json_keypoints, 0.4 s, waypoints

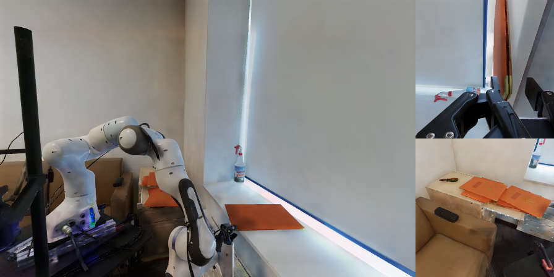R 350 -603 39, 98 -21 -1, -1 0 -100, 34. Camera -348 -858 546, 86 50 -11, 51 -86 3
{"arm": {"points": [232.4, -577.4, 40.4, 350.0, -602.5, 66.1, 349.4, -602.7, 12.5]}}

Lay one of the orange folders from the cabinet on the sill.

{"arm": {"points": [213.9, -572.4, 43.0, 331.7, -595.3, 69.5, 331.5, -595.6, 15.9]}}
